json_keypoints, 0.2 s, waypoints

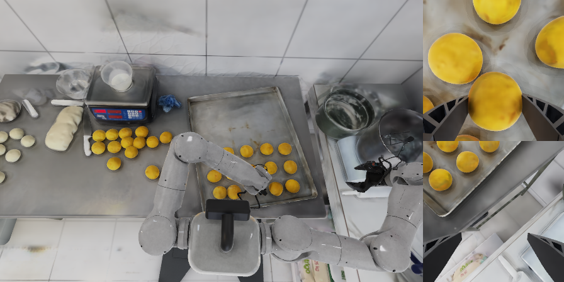R 284 -607 155, 27 34 -90, 79 -61 0, 89. L 249 -164 37, 16 -14 -98, -68 -73 -1, 66. Camera -14 49 1135, 41 1 -91, 5 -100 1
{"right": {"points": [251.7, -648.4, 263.0, 241.1, -574.0, 154.8, 327.0, -640.4, 155.2]}, "left": {"points": [229.5, -147.3, 154.1, 219.3, -195.8, 36.6, 278.0, -132.5, 37.1]}}

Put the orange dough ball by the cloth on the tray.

{"right": {"points": [251.8, -648.1, 263.2, 240.8, -573.4, 155.0, 327.5, -640.6, 155.4]}, "left": {"points": [227.4, -148.3, 140.8, 209.7, -203.7, 23.7, 280.7, -127.5, 23.2]}}
